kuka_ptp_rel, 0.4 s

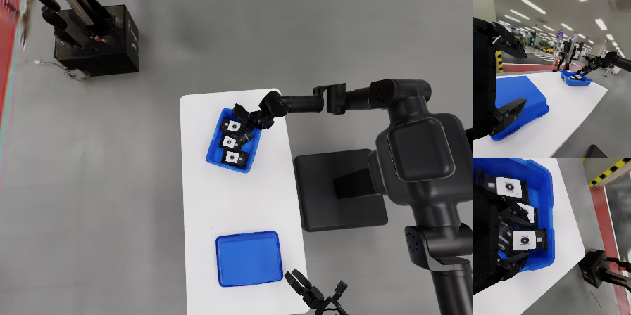R joints -16 -21 1 -88 -59 54 -46, 537 -351 76, 52 -22 -82, -40 -92 0, 80. L joints 2 88 -35 -85 -25 -45 23, 371 345 214, 57 -72 -40, -45 13 -88, 101. Camera 559 103 1282, -2 -23 -97, -100 8 0

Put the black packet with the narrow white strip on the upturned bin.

R: PTP_REL {A1 -0.40, A2 -0.45, A3 1.05, A4 2.03, A5 1.08, A6 -0.90, A7 2.23}
R: GRIP(79.4)
L: GRIP(100.5)
